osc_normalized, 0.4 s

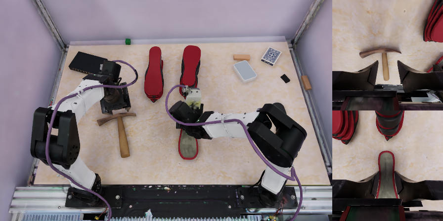R 303 -37 36, 72 4 -69, 0 -100 -6, 50. L 328 237 80, 31 1 -95, 20 -98 6, 62. Camera -165 15 956, 49 3 -87, 1 -100 -3

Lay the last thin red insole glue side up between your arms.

[0.002, 0.002, -0.020, 0.000, 0.004, -0.005, 0.32, -0.007, 0.002, -0.001, 0.008, 0.005, 0.002, -0.38]
